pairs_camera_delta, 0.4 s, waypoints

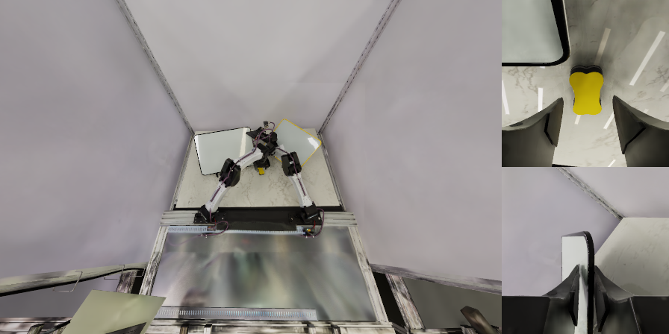R -19 -259 1063, -84 -55 3, 11 -11 99, 15. L 75 12 1050, -5 29 96, 96 -23 13, 61. Camera 949, -2 -50 -86

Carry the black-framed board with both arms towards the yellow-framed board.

R: rotation rx=+0.0 ry=+0.1 rz=+0.0 grip=-6 | L: position x=-53 y=-27 z=-44 rotation rx=+4.4 ry=+6.9 rz=-3.4 grip=+5
